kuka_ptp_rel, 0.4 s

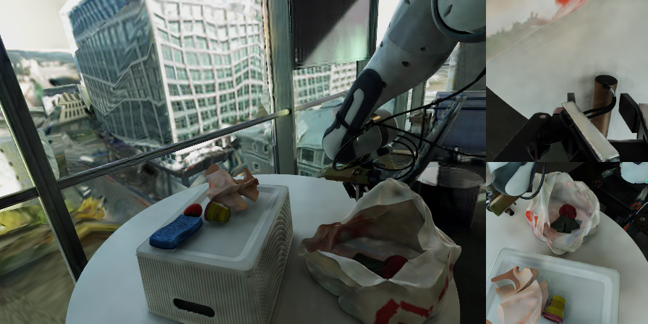R joints 4 42 -25 -104 5 136 66, 566 -244 47, -19 -19 -96, 98 4 -21, 46. Camera 175 449 498, 80 -50 -34, -56 -82 -11

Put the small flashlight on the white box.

PTP_REL {A1 -0.70, A2 1.16, A3 0.58, A4 0.20, A5 0.31, A6 1.10, A7 -0.33}
GRIP(46.0)
